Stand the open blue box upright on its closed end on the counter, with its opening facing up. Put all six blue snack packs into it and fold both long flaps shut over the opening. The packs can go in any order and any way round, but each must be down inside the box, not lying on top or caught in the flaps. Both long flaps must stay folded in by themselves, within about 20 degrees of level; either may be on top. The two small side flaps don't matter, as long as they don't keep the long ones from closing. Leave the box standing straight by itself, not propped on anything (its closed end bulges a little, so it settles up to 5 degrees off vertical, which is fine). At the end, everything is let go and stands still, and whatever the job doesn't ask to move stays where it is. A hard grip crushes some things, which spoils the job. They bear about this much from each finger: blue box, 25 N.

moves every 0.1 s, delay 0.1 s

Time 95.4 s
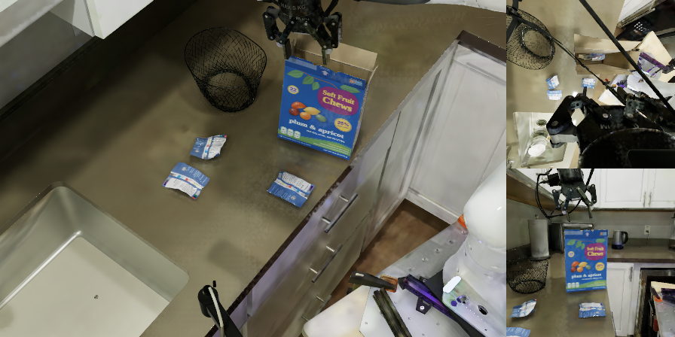C554 R522733473517598492591481464075e604653406

R442553479533491496500
R445562488532491497500
R445567493531491497500
R446572497530491497500
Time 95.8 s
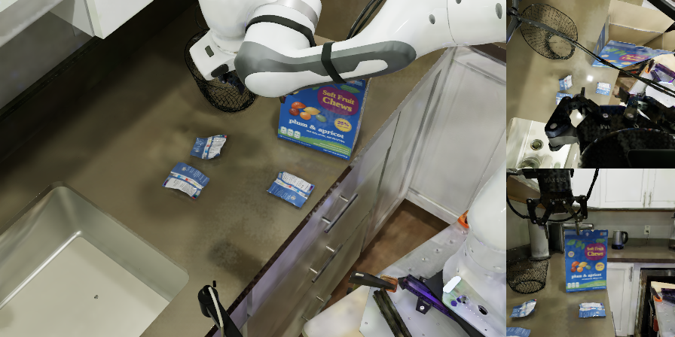C554 R503747464520595526594489467080e598655406

R445575499529490497500
R446578504529490498500
R445579507529490498500
R450572511526491499500
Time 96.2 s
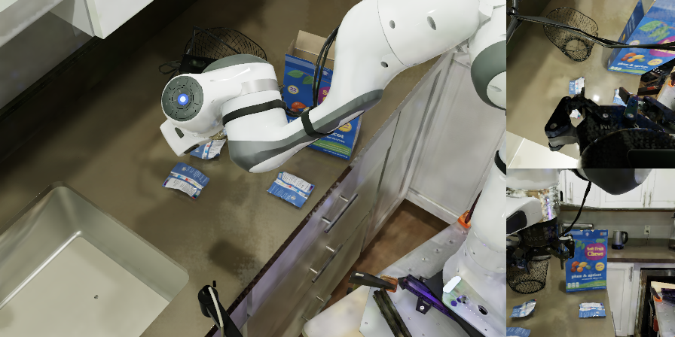C554 R488769462520581555596495474080e582660415

R456564514524493499500
R468545516520495499500
R476529517516496499500
R484511514511498499500
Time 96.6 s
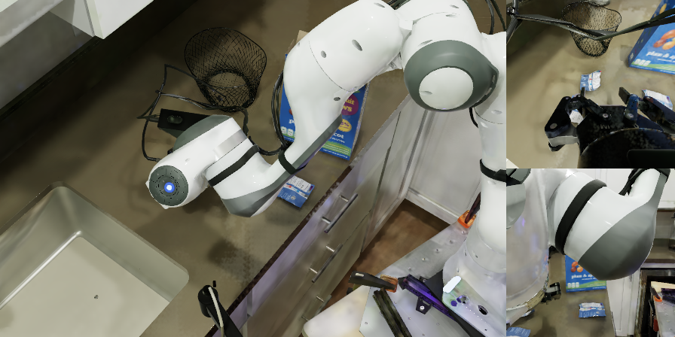C554 R478790464515568572598499481080e564672422

R490498511508499500500
R493491509506499500500
R496489507505499500500
R498491506505499500500
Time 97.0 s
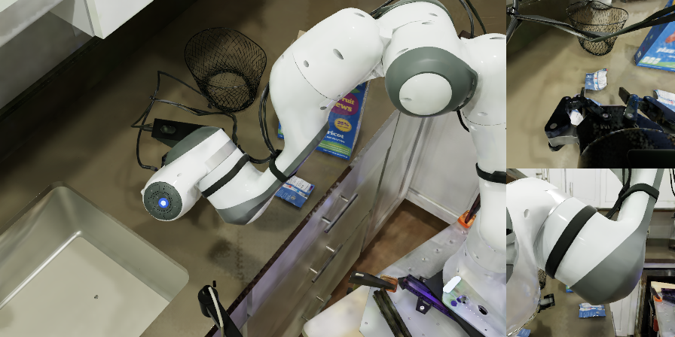C554 R475793466515565575598499481080e559676424

R499492506505499499500
R500494504504499499500
R500496502
hold
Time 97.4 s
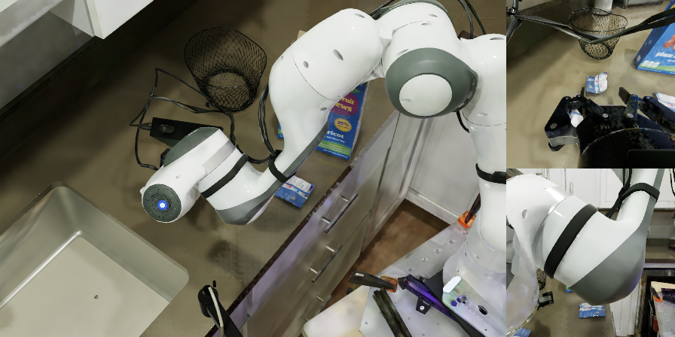C554 R474791467515562577598499482080e559676423

hold
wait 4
R501510508
R502520517
R503527522
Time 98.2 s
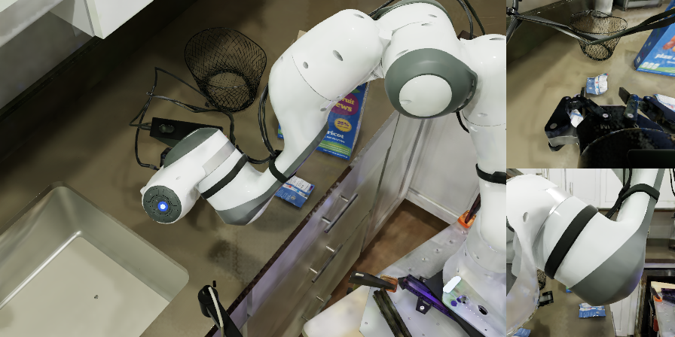C554 R475791468515560578598499482080e559676423

R502533522
R499531515497499501500
R497526509496499502500
R495518503496499502500
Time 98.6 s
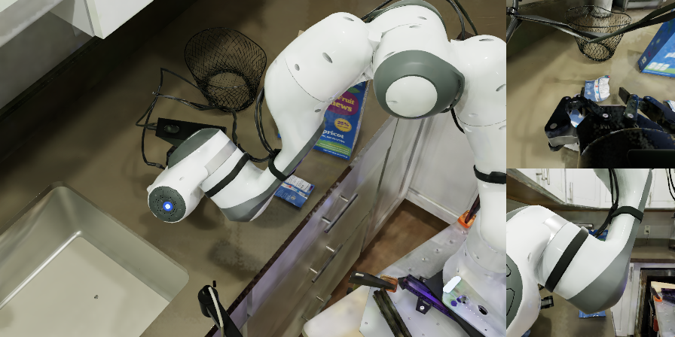C554 R477798474516559579598498481080e556679426

R495513501496499502500
R495510500497499502500
R495510499497499502500
R496511499497499502500
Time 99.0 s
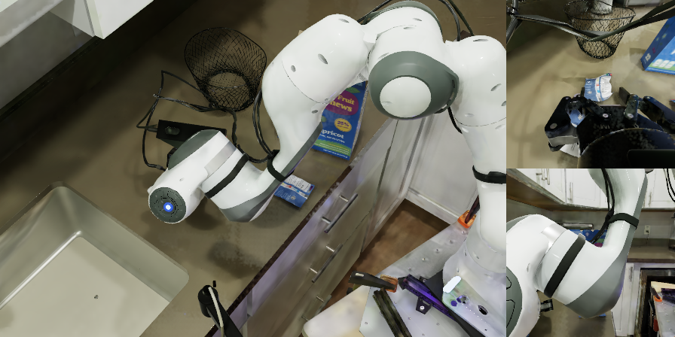C554 R477800475516559579598498481080e555681427

R496511499497499502500
R496510499497499502490
R496509499497498502490
R496507499497498502477
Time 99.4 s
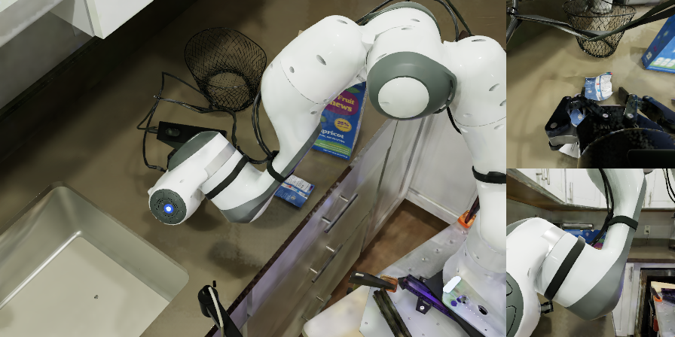C554 R476801475516559579598499481074e555681427

R498508499496499501485
R499507499496499501460
R502507498496500500467
R505492496494500502468
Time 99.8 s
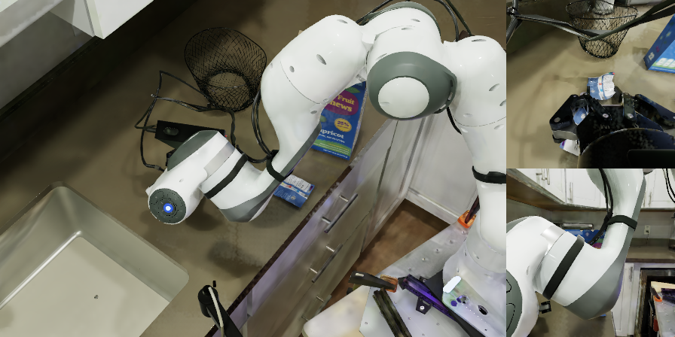C554 R475801475515559579598500482058e555681427

R509476493491500503468
R517450488486501506468
R527425483482501508490
R536408480480500509490
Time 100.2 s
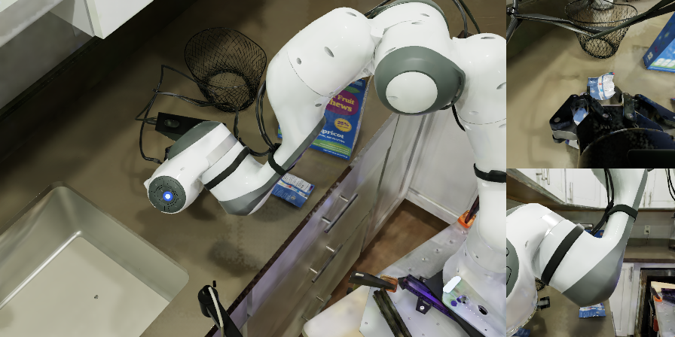C554 R475796474514565575598503480058e560677426

R543400479480499510490
R550401480480499511490
R553405480480499511490
R556410483480500512490
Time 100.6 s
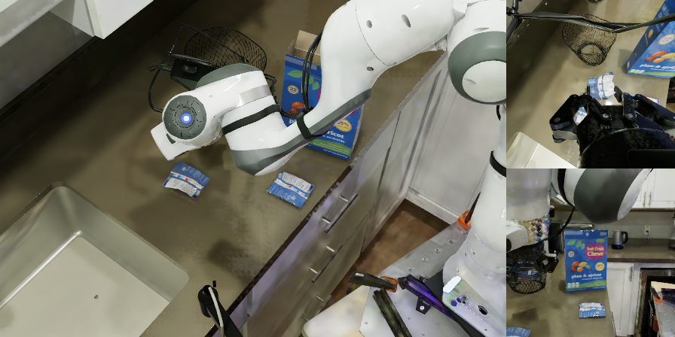C554 R481768469507580559597509476058e582661416

R557413485479500513490
R561417491478500515490
R563420495477500517490
R569430505475500518490
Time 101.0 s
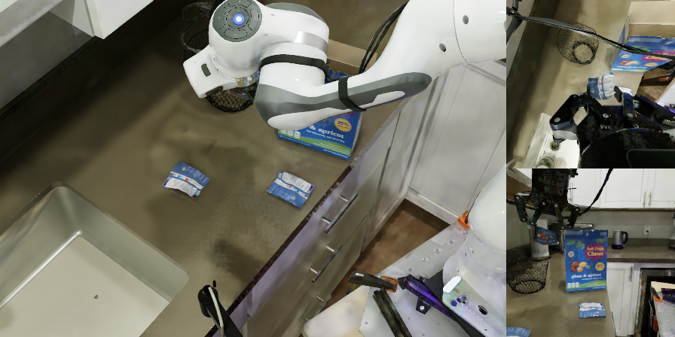C554 R495742466498592539594515469058e605654399

R575439509474500518490
R575460523474499517490
R572477534476499516490
R556496540481498512490
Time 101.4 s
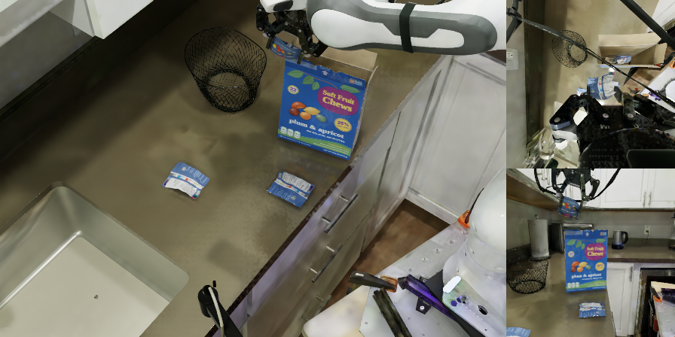C554 R517723474482597516589523461058e623655391

R541508541486497509490
R523512531491497506490
R511511522494496504490
R501505511496496503490
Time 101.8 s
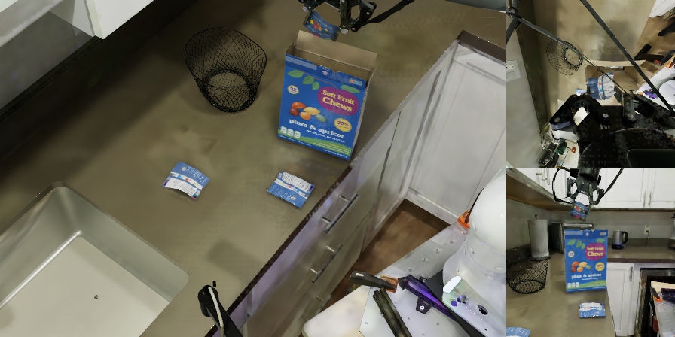C554 R532724487474597504587525457058e627655394

R496499505498497502490
R495496502498497502490
R495495500499497502490
R496495499499497503490
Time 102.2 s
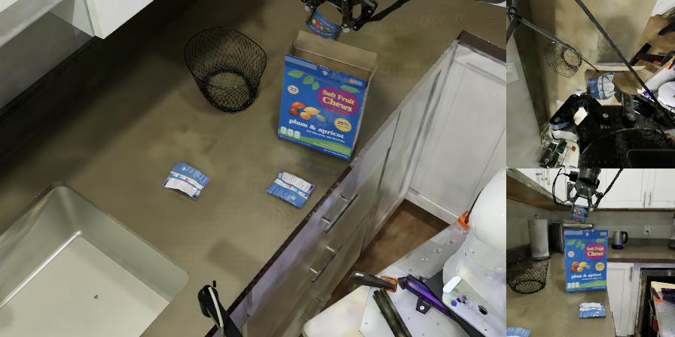C554 R532726490474597502587524457058e625654396

R496495498499497503490
R498496499499498502490
R500497500
R500499499
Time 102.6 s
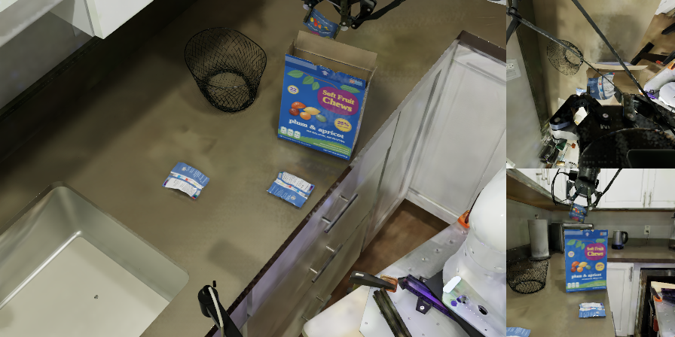C554 R531725490472596501587526459058e625654396

hold
hold
hold
hold
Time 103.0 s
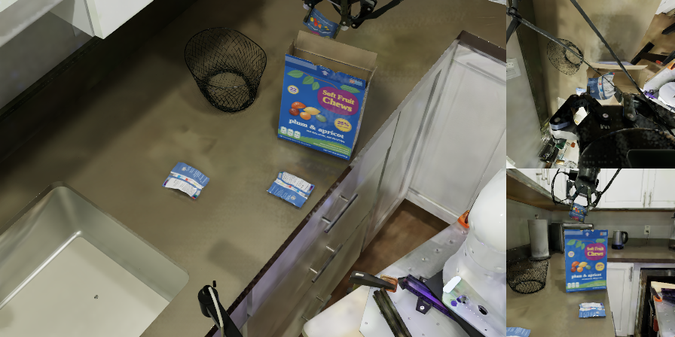C554 R531725489472596501587526459058e625654395

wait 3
R501508499500499500490
R501517497
R501534496500498500490
R501549494500497500490
R499559495
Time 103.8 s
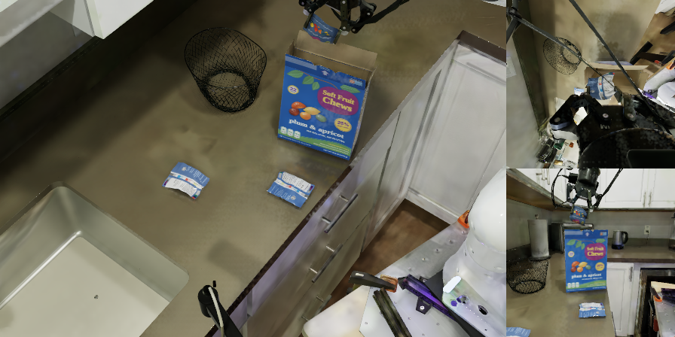C554 R532729488473596499588524460058e624654396

R498563496
R497564496
R497563495503500502490
R496562494503500502490
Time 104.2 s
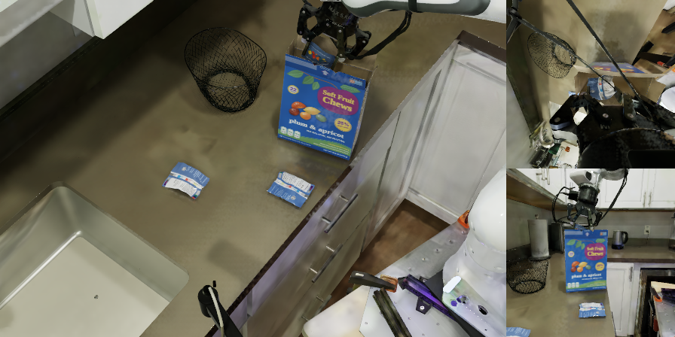C554 R532747487474597497589523461058e621654399

R496561494503500502490
R496554494503500502490
R496548494503500502490
R496536495503499502490
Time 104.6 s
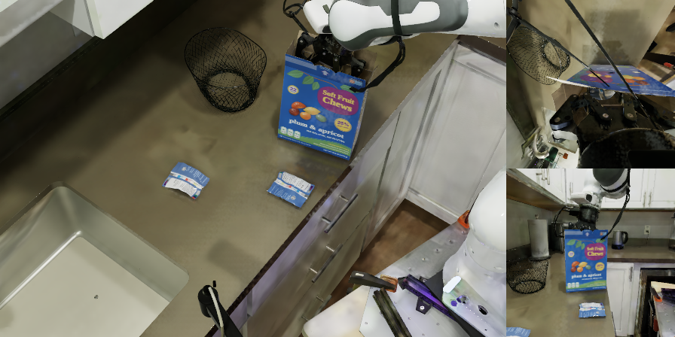C554 R531764486474596497589523460058e617653403

R496526496503499502490
R496515497503499502514
R497507498503499502510
R497503498503500502510
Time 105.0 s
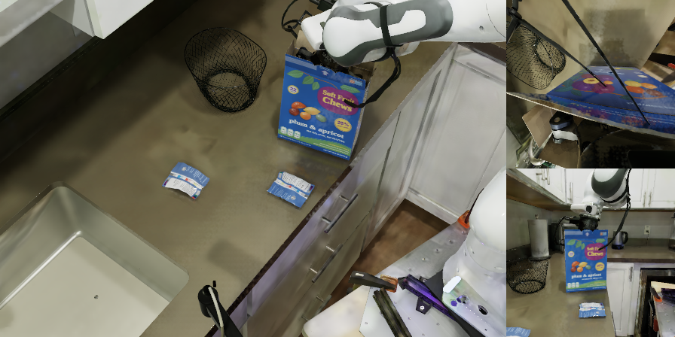C554 R531772486474597497589523460061e614653406

R498501498503500502500
R498501498503500502500
R498501498503500502500
R499501497
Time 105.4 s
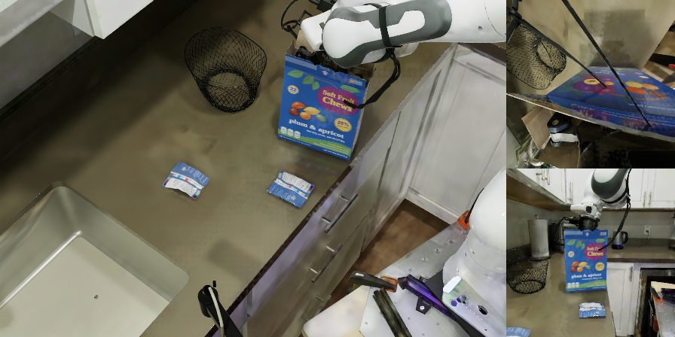C554 R531772486474596498589524461068e613653406

R500500496
R501499497
R501498498
R501497499
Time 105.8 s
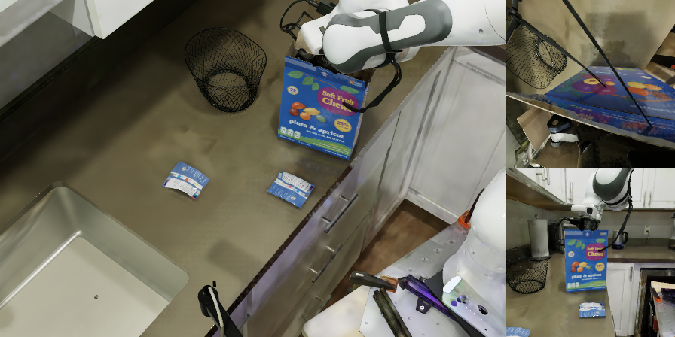C554 R530773485473596500589525461068e614653406

R501498499
hold
hold
hold
